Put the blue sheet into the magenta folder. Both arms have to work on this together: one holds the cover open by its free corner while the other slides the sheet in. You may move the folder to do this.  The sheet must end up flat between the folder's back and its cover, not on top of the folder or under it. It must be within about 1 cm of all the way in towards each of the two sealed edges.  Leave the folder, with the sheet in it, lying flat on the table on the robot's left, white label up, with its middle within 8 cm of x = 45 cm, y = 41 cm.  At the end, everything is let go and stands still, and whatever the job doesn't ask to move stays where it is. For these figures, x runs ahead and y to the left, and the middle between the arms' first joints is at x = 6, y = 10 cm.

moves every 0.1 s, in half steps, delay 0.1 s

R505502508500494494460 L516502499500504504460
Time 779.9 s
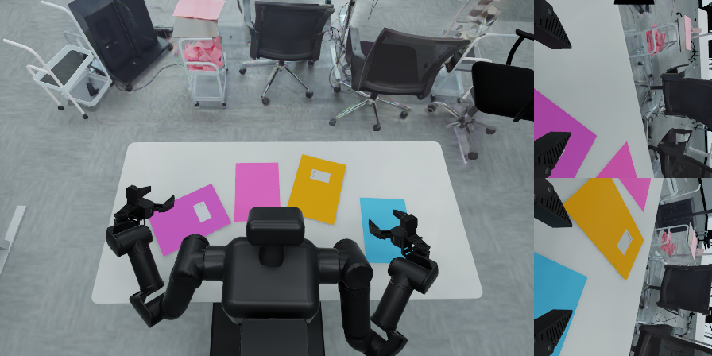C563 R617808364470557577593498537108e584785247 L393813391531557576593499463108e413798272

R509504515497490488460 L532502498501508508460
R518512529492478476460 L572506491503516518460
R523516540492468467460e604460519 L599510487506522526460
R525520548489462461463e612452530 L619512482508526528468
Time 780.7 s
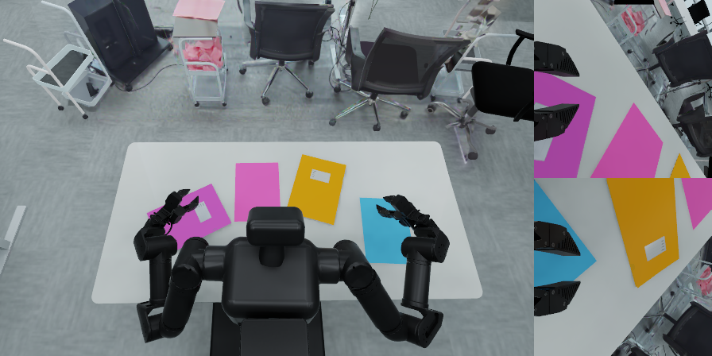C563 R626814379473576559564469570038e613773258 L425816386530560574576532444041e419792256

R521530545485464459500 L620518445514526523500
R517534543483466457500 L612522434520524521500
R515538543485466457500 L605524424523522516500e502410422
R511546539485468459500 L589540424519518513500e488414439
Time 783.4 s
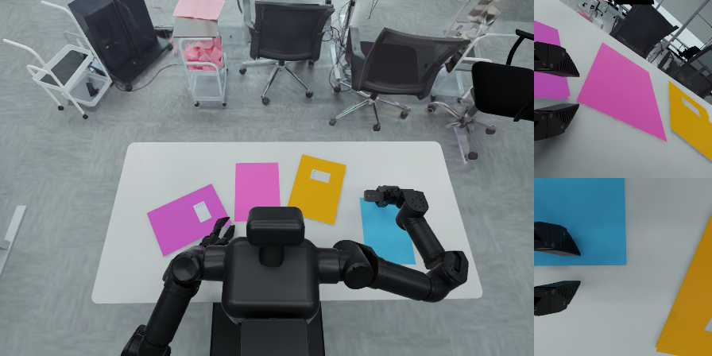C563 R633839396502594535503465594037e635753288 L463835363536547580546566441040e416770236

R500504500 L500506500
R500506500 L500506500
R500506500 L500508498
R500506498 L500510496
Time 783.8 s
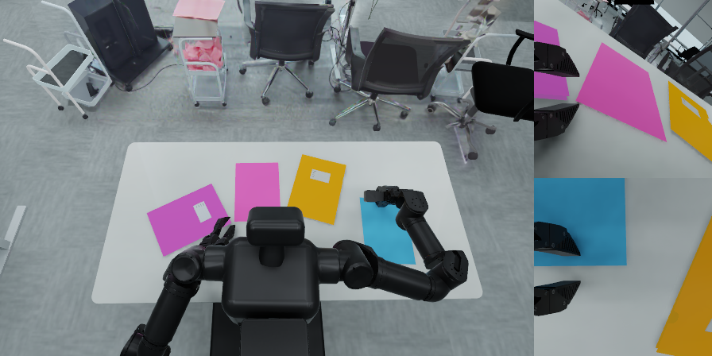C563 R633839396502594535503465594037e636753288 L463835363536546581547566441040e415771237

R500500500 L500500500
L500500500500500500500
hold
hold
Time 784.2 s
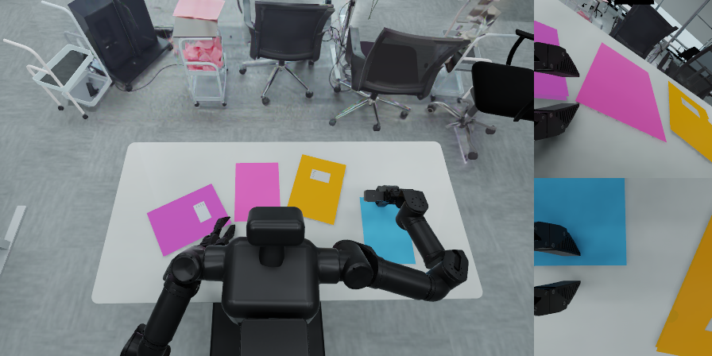C563 R633839396502594535503465594037e636752288 L463835363536546581547566441040e415771237

hold
hold
R500504500
R500504500
R500506500
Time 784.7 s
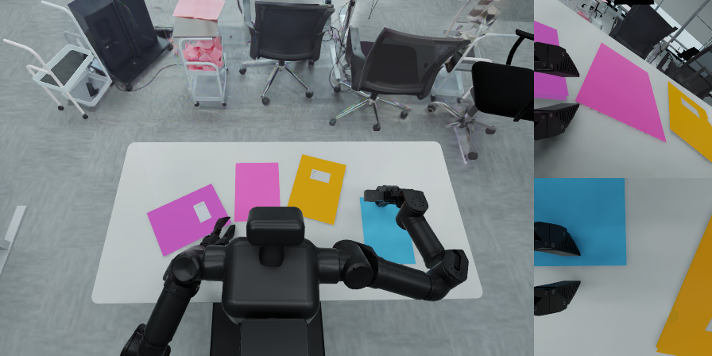C563 R633839396502594535503465594037e636752289 L463835363536546581547566441040e415771237

R500508498
R500500500
R500500500
hold
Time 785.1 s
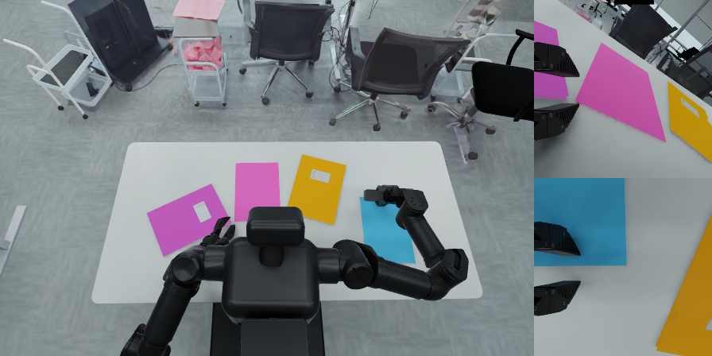C563 R633839397502594535503465594037e636752289 L463835363536546581547566441040e415771237

hold
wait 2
R500498500500500500491 L494500502
R500494500500500500491 L488498507
R500496502500500500481 L485496513
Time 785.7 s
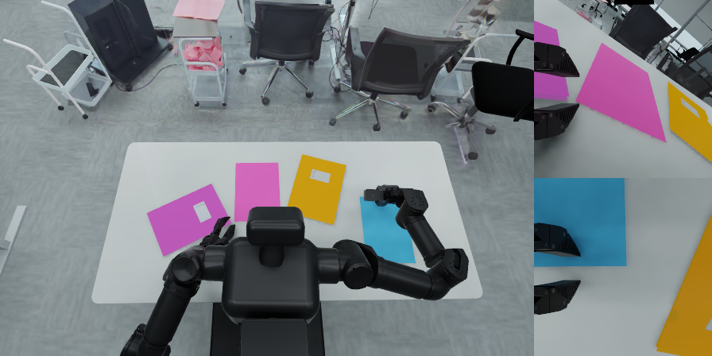C563 R633839397502594535503465594031e636752289 L462835364536546581547566441040e415771237

R498500504500500500485 L483494517
R498506504500498500483 L483484513518500493500
R501506508502498500489 L484476507535500485500
R500504504502500500484 L482484499537500485500
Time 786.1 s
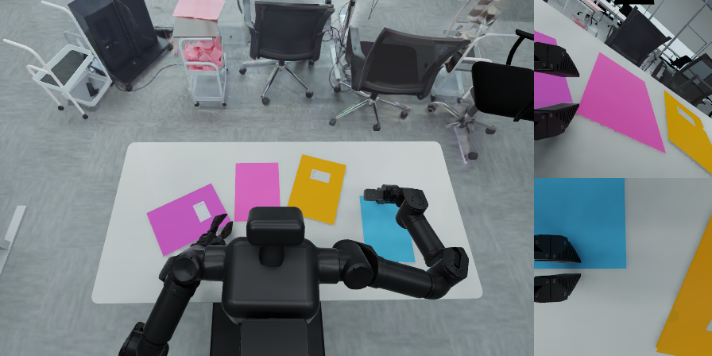C563 R633840397502594535503465594011e636752290 L459831366539533586551570450040e413772239

R498502500500500500489 L482482499533500486500
R498502500500500500492 L480494507518500493500
R498500500500500500492 L481506513
R498490500502500500492 L481500517500500500500
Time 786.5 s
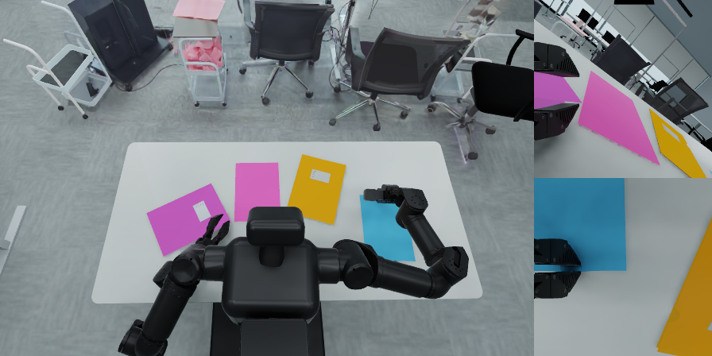C563 R633840397502594535503465594008e636752290 L456830367540518590555574460040e411774242

R498478498 L481500517
R500452496508500499492 L483488513496494500494
R500428496512498499492 L487478509494486500494
R498410496516498501492 L492468505496484498489
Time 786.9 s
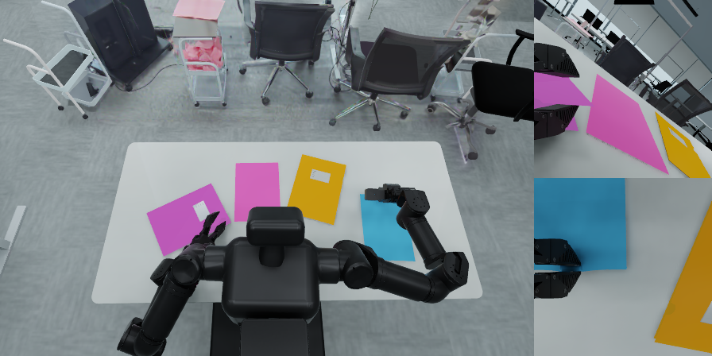C563 R632832396502592538503462592008e635754285 L452829369535521591557572461036e412774241

R498396500518500501492 L492468503496484498492
R500414500516500499492 L492474503496488500491
R500432504514498499492 L496478502498492500494
R500466500506498500492 L498486502
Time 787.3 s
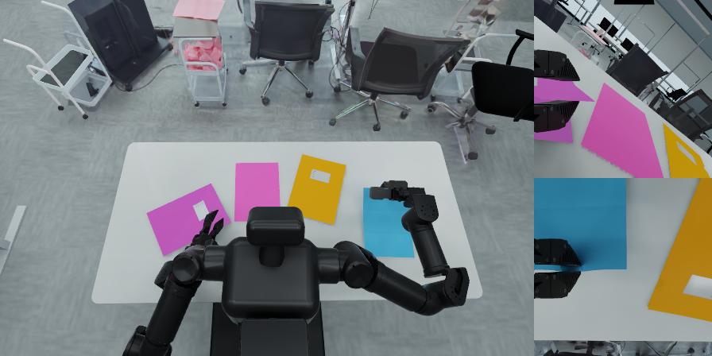C563 R632815396501588548502452588008e632756277 L450825370527524593560571464026e416771237

R502488500 L500494500
hold
hold
hold
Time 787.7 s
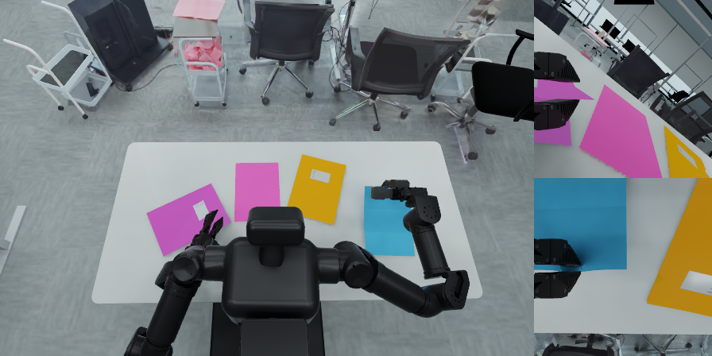C563 R632813396501587549502451587008e632757276 L450824370526524593561571465024e417771236

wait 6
R498482502504500500492 L496494502498494500490
R498464502506500500492 L492488505494488498490
R494420504516496501492 L492484503494486498486
R493384509524494502492 L494484502494486498490e499484490
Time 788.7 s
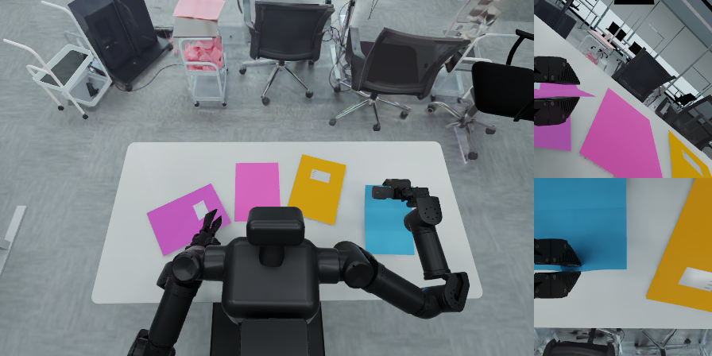C563 R632808396500586552501448586008e631758274 L448823370521526594563570466015e419770235

R493364513530492502492 L500494500496492498487e482486499
R487358517534488502492 L508500497500500500492
R477358522540480503492 L500506498500504500500
R468360526544474505492 L494504498500508500500
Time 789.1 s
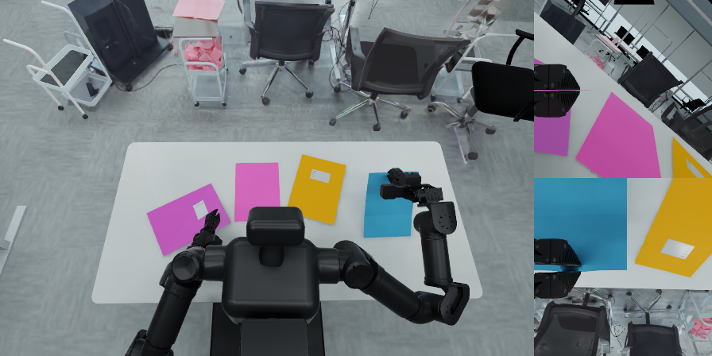C563 R626778399491570571493429570008e628761271 L448822370518528594564569468001e417768235

R443382522545470511492 L482502501498518500500
R417402518545466513492 L474502502498524500500
R392434510539466515492 L467502510500532502499
R378456503535466518492 L469504516500540502499
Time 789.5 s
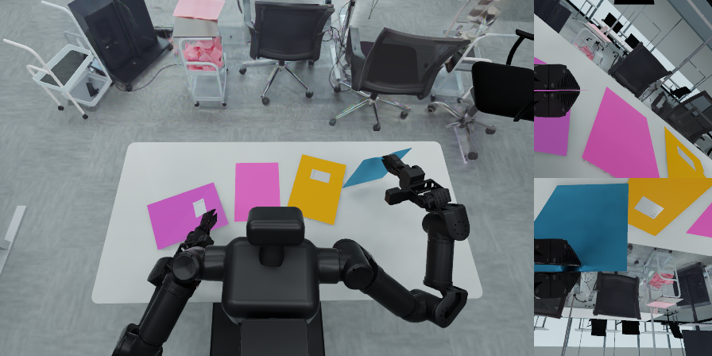C563 R612759403470546583487411545008e627765271 L445821371531528591560568458001e408767239

R363478496529464516492 L480504533502538504499
R361490494525466516492 L495504544500536504499
R361498488523466516492 L515502545500528502499
R360502480519468515492 L523502542502520502499
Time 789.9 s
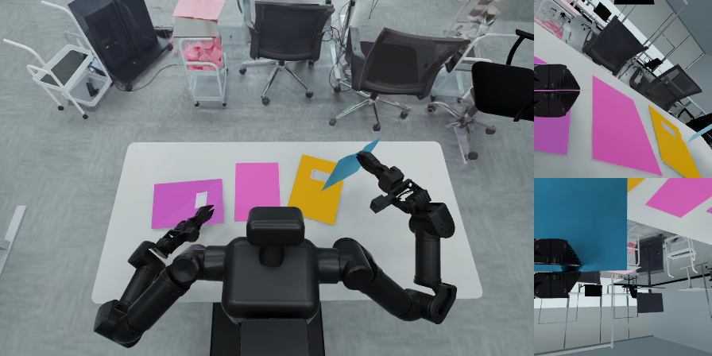C563 R581753401442521579491402519008e623771274 L444821378556529578544569443001e392768256

R362504474515468513492 L524502524502514500499
R359502468513468511492 L513502517502508500499
R363504464511468509492 L505502508500502500514
R363502458511468509492 L500498504500500500508
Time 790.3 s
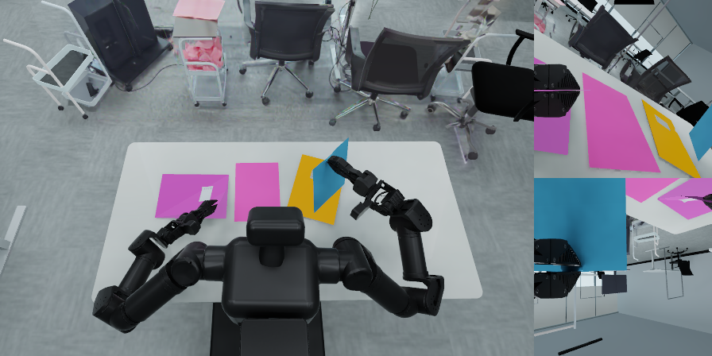C563 R553754395425508565496400508008e622776278 L447822382561528575541570441003e388770263

R365504455509468507492 L500502500506500506508
R362504452507468508492 L502508498515500511500
R364502450507468508492 L506512494521500513500
R366502447505468508492 L505520492521500515500
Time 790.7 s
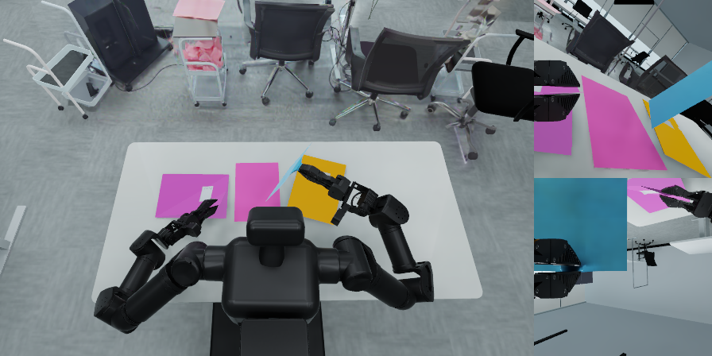C563 R529755387413501550500400503008e620779285 L448822382559525576536576447010e389771263

R366502447504470506492 L505518492517500511500
R368502445504470506492 L504512496513500507500
R370498443504470506492 L502506498506500504500
R372500445504470506492
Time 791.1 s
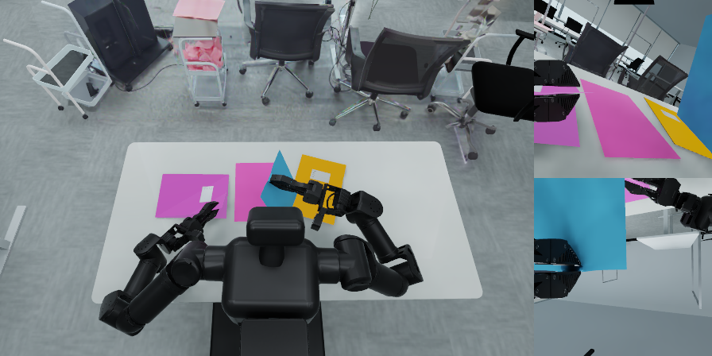C563 R499757374404496528504400500008e613786299 L448825380557521579530585456011e392774261

R382500450502472506492
R392502454502474504492
R409500460502480502492
R423500467502482502492
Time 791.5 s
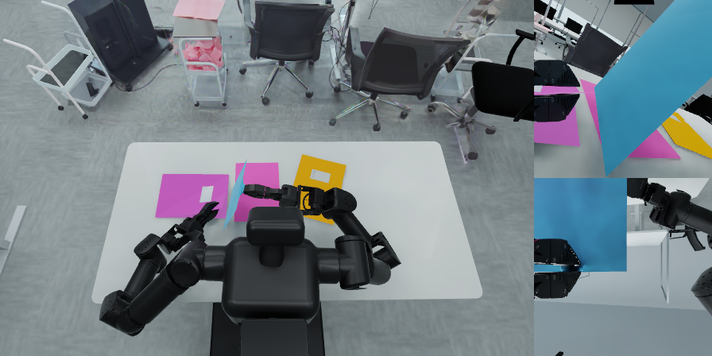C563 R477757365401493510507400500008e601794310 L448825380558521579530585456011e392774261

R440500474502486502492
R451504481500490502492
R467502486500494502492
R479502491500496500492
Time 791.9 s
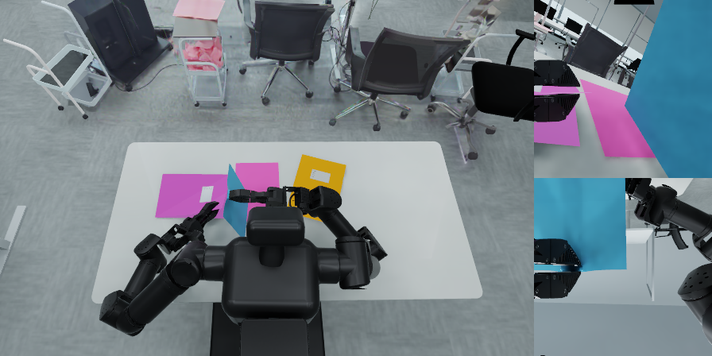C563 R468757360400491503509400500008e594796315 L448825380558521579530585456011e392774261

R490502497
R496502500
hold
hold
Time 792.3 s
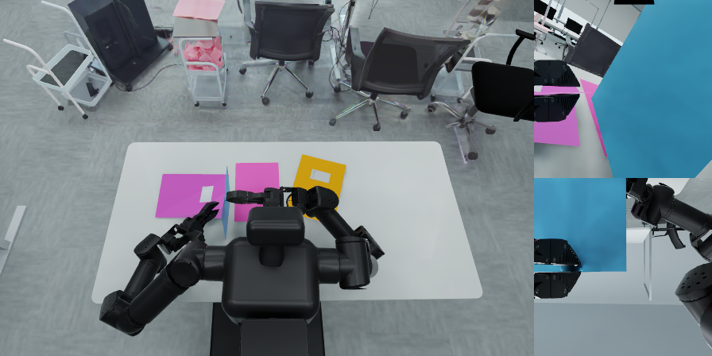C563 R466757359400491502509400500008e592797316 L448825380558521579530585456011e392774261

hold
hold
hold
hold
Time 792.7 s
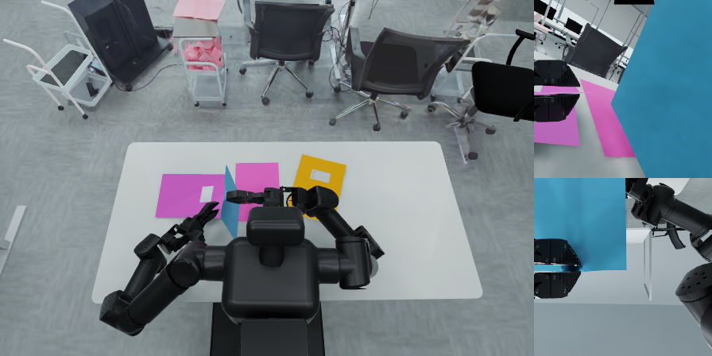C563 R466757359400491502509400500008e592797316 L448825380558521579530585456011e392774261

hold
hold
hold
hold
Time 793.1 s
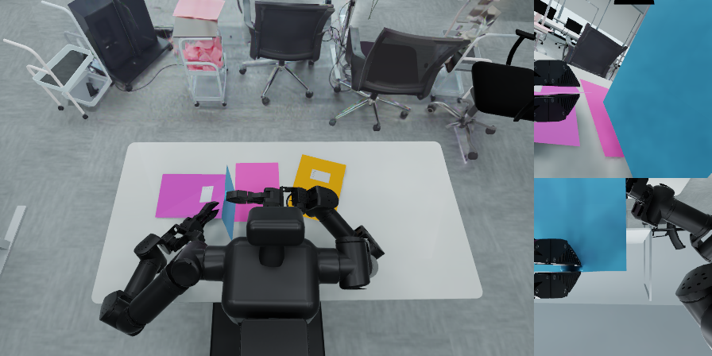C563 R466757360400491502509400500008e592797316 L448825380558521579530585456011e392774261

hold
hold
hold
hold
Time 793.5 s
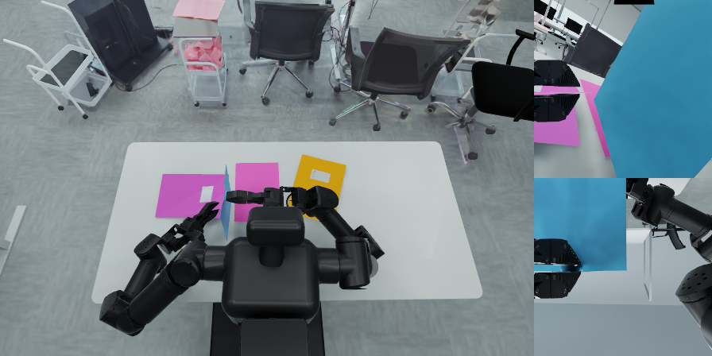C563 R466757360400491502509400500008e592797316 L448825380558521579530585456011e392774261

hold
hold
hold
hold
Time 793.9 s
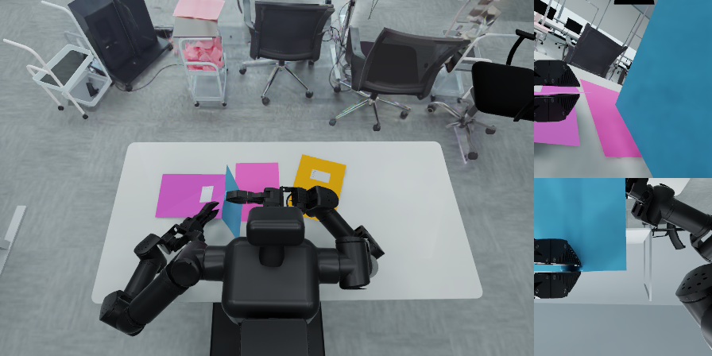C563 R466757360400491502509400500008e592797316 L448825380558521579530585456011e392774261

hold
hold
hold
hold
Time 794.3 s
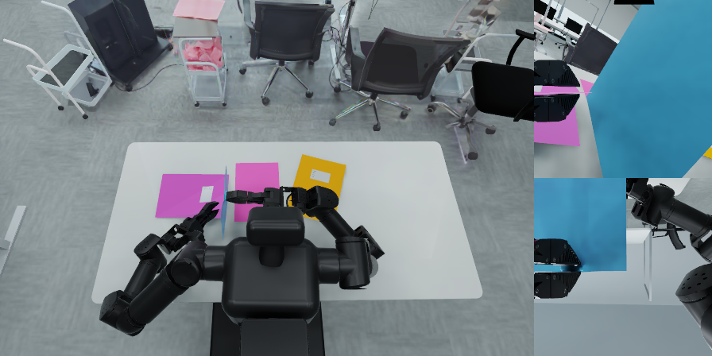C563 R466757360400491502509400500008e592797316 L448825380558521579530585456011e392774261

hold
hold
hold
hold
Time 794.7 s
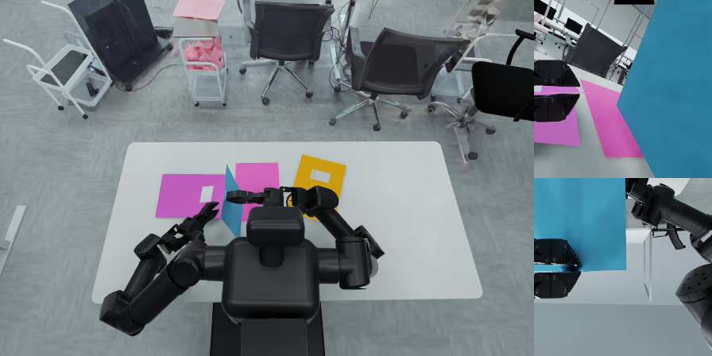C563 R466757360400491502509400500008e592797316 L448825380558521579530585456011e392774261

hold
hold
hold
hold
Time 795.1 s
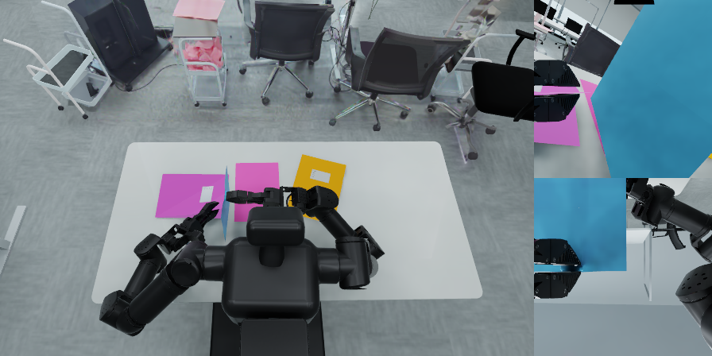C563 R466757360400491502509400500008e592797316 L448825380558521579530585456011e392774261

hold
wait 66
R498502500 L502506498500500500489
R494502500 L502510496500500500489
R488504499 L500502498494500494494
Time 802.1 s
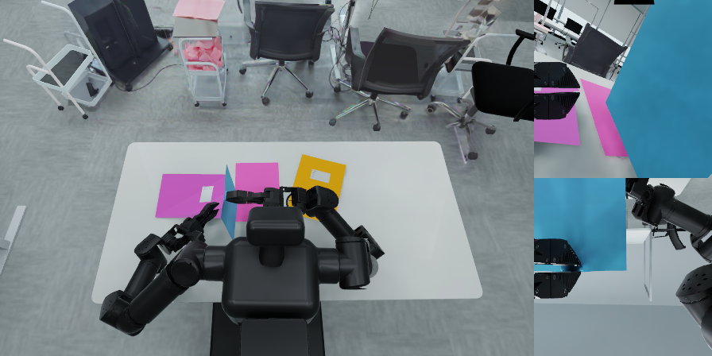C563 R466758360400492502508400500008e592797316 L449826380557521579530585456004e392774261

R484504497 L498492502487500491500
R476508498 L495480508475500484500
R470510496 L489470515464500476500
R464510495 L487466519460502473499
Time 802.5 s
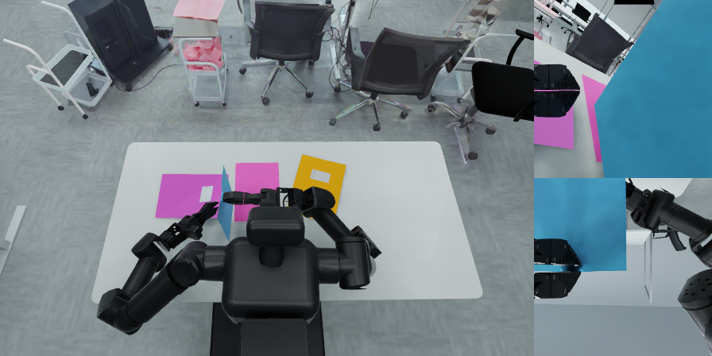C563 R462760359400492502508400500008e589798316 L448823381560526576539573445001e390772263

R462512495 L485466519458502473499
R464512495 L485470521456502473499
R468510494 L484470525456502473499
R474506496 L484474527460500473499
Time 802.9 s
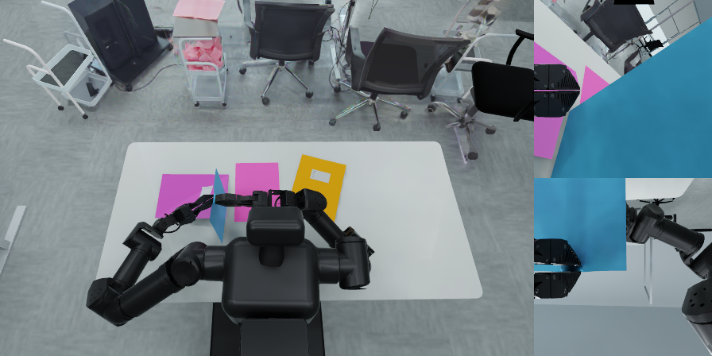C563 R455763359400492502508400500008e584800317 L445817386567535566552541425001e383766269

R478504498e493498515 L482476527462500475499e483490537
R484502499e501494516 L485486519471502482499
R492504497 L489488517483500489499
R498510498 L495498508492500497499
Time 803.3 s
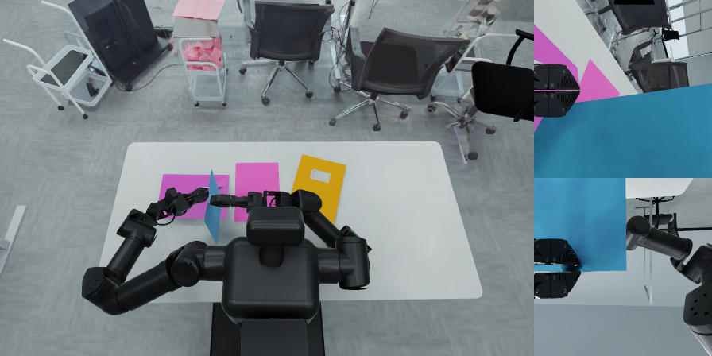C563 R451763358400491502509400500008e582800318 L442813390573538556556513418001e380763276

R500518500 L496500502
R514518499500498498492
R528514498500498496492
R564514501499500488492
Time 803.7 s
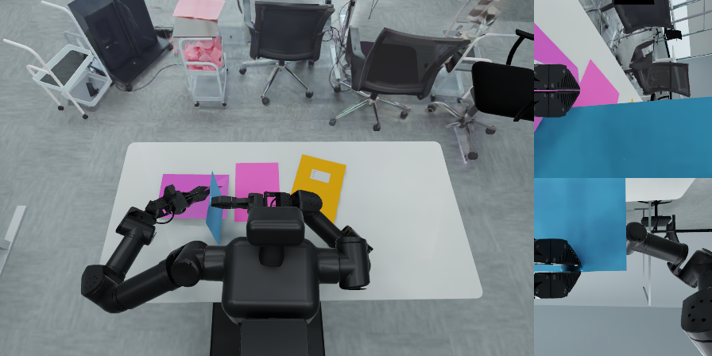C563 R452766358400492501508400500008e585799318 L441812391574538556556511418001e379763277

R594516499501500482492
R618528500502502476492
R632542499500502472492
R632560499500500472492 L504504496506500504499
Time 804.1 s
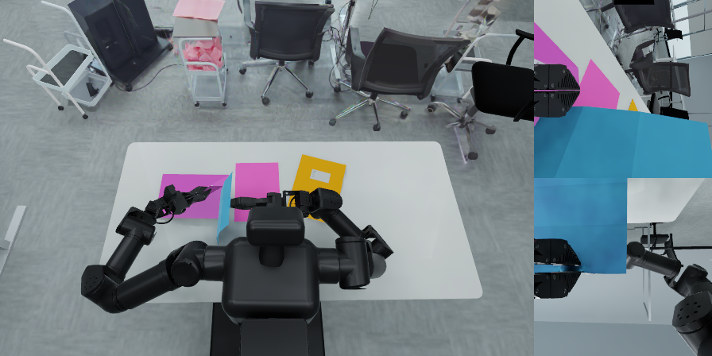C563 R472771358400506501494400500008e602792315 L441812391574539555556510418001e379763277

R628572501502500470492 L505506492511500507499
R618584502500502470492 L515512483523500512499
R612594502500502472492e559442460 L520518476533500520499
R602608499498500472492e538460465 L524524470536500524499
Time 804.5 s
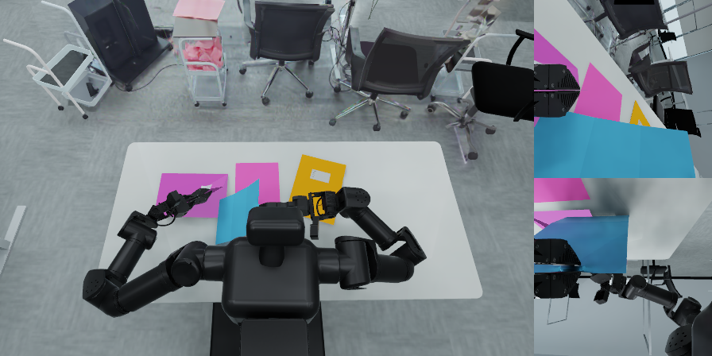C563 R500788357404529501471404499008e622776308 L443815388569538562554531421001e382765272

R594616501498502470492 L522524470538500523499
R578620500498502472492 L522528472538500523499
R566622499498500474492 L518532475538500523499
R546606499498500478492 L517532479536500522499
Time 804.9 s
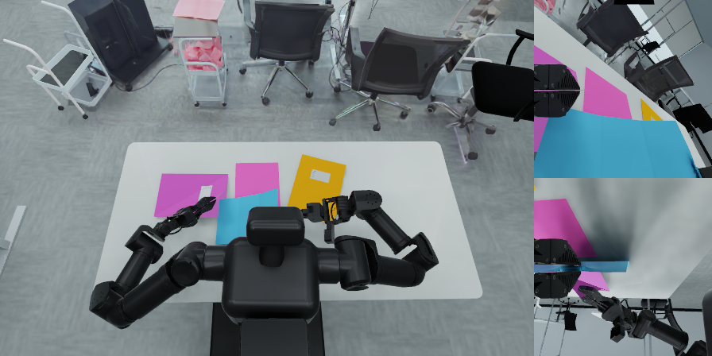C563 R516810358411546501454411499008e626771303 L446821383563532571545559433001e387769266

R530588498497502482492 L515532483536500522499e540538475
R514558495497500490492 L511522489525500514499e533532482
R506538496498500494492e488518495 L508512495515500507499
R500514498e492514495 L504502500508500503499
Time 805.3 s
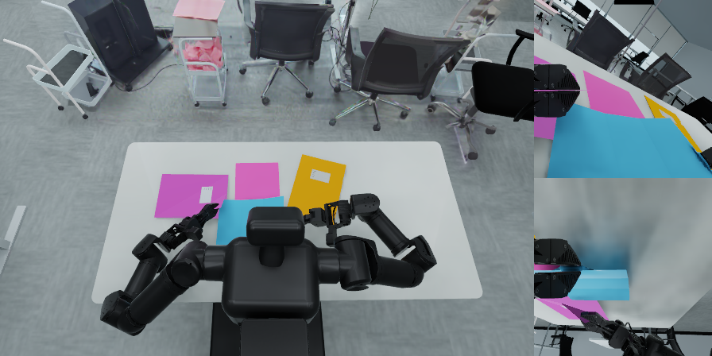C563 R522826358417556501444417500008e626773302 L448827380559525577536577447001e393775261

hold
L502496500
L502496500
L502496500
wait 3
R492502505
R487506509
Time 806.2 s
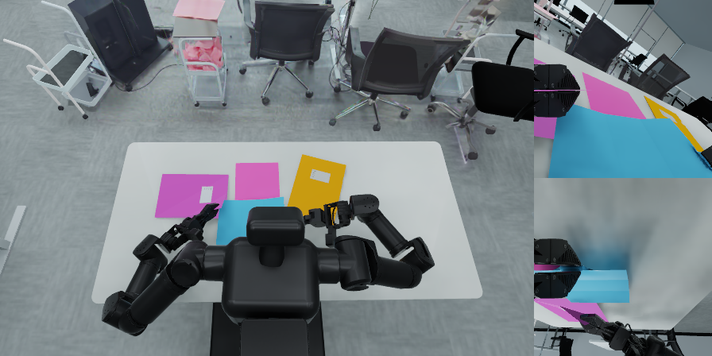C563 R521827358417556501444417501008e624775302 L448827380559524577535579449001e394776261

R470508524502500498492
R456514535502498496492
R439512544500498496492
R433512549
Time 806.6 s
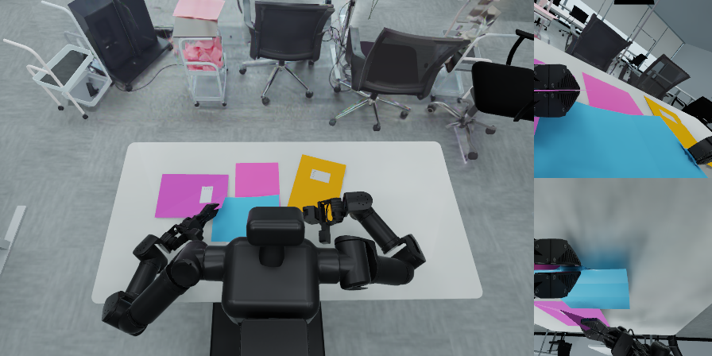C563 R515831362419559501441419500008e619780307 L448827380559524577535579449001e394776261

R427508549502500500492
R427510549502500498492
R425506547
R425502547500498502492
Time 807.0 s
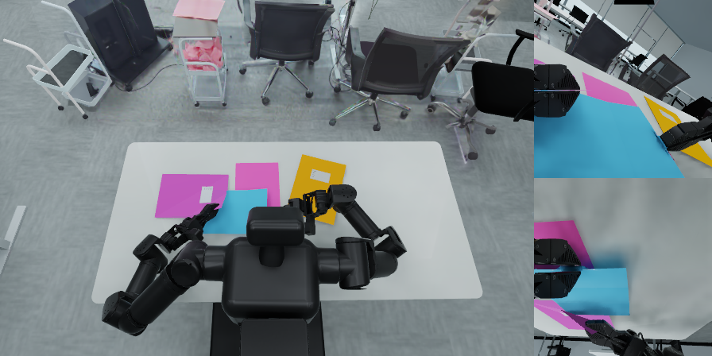C563 R501833372420561501439420500008e607787318 L448827380559524577535579449001e393775261

R425502547 L500496502496500496499
R427502547500500504492 L498490504489500493499
R425498543 L495482508479500487499
R425498543500500504492 L491476513471500482499
